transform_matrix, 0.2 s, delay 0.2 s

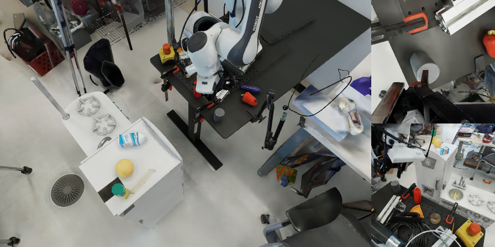R 261 196 678, -29 18 -94, -93 18 32, 74. Camera 715 552 1535, -27 -36 -89, -80 60 0
matrix: -0.226 -0.929 -0.293 0.261 -0.967 0.177 0.184 0.196 -0.119 0.324 -0.938 0.678; gripper: 0.074

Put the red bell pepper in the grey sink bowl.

matrix: 0.204 -0.920 -0.335 0.141 -0.968 -0.241 0.073 0.229 -0.148 0.309 -0.939 0.650
